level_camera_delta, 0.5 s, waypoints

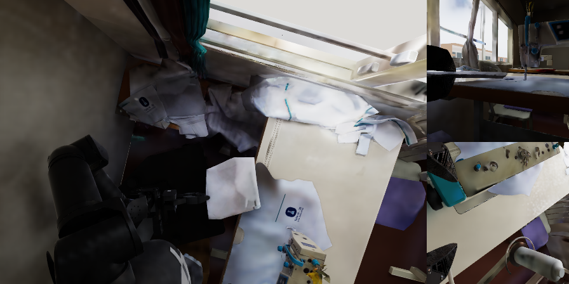R 250 594 -917, 40 83 39, 72 -2 -70, 92. L -18 893 -292, 100 8 4, -8 100 -1, 2. Camera 952, 1 100 -9, 100 -1 0

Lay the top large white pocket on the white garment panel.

L567512389501551496498
